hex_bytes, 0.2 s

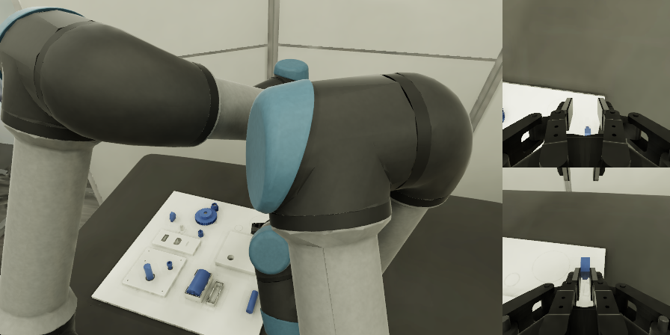R 72 642 610, 14 62 77, 98 0 -18, 11. L 88 565 729, 0 100 0, 99 0 -17, 30. Camera 700, 0 60 80, 100 0 0

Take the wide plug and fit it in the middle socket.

AD37C78FF800800800FFF800800800800800800A6B
